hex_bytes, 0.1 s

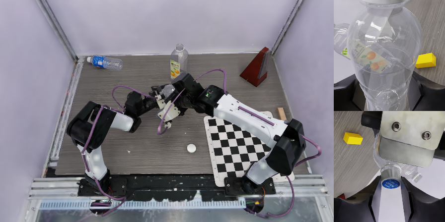R 24 721 499, -42 74 53, -63 -65 42, 29. L -18 809 571, 84 1 54, 39 68 -62, 53. Camera 949, -3 87 50, 100 3 0

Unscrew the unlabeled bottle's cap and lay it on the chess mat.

8047F77E57FC806808FFF7FC7FF803800800800DB1
